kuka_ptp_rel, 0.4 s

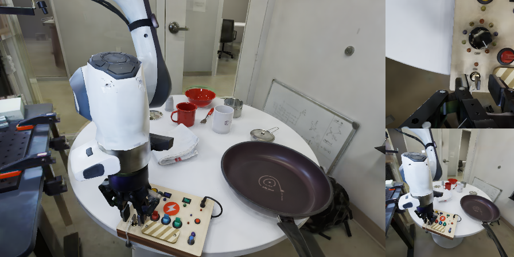R joints -11 41 -16 -133 59 168 48, 361 -272 52, 1 -1 -100, 77 -64 1, 32. Camera 322 -597 474, 40 76 -51, 90 -42 7

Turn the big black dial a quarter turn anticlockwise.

PTP_REL {A1 4.53, A2 -0.69, A3 -1.51, A4 -0.11, A5 -0.06, A6 -1.20, A7 4.05}
GRIP(36.8)
